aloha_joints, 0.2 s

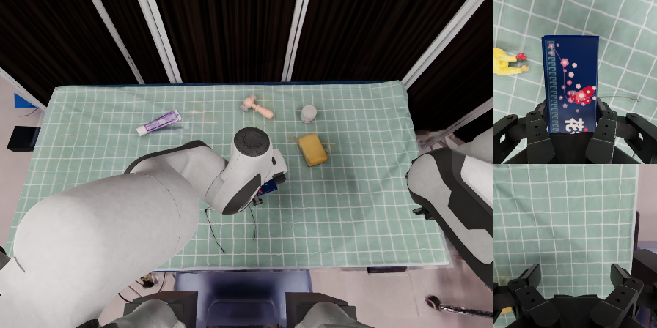R joints -13 -23 -17 -152 -8 130 22, 343 -440 225, 0 0 -100, -100 -1 0, 85. L joints -27 6 -8 -143 1 149 -11, 380 -23 102, -1 0 -100, -94 -35 1, 50. Camera 158 -14 880, 37 0 -93, 1 -100 0
[-0.473, 0.101, -0.142, -2.503, 0.019, 2.599, -0.198, 0.59, -0.223, -0.403, -0.291, -2.657, -0.148, 2.265, 0.386, 1.00]

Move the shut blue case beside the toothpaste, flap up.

[-0.449, 0.091, -0.127, -2.510, 0.013, 2.599, -0.147, 0.12, -0.212, -0.398, -0.276, -2.662, -0.139, 2.273, 0.439, 0.89]
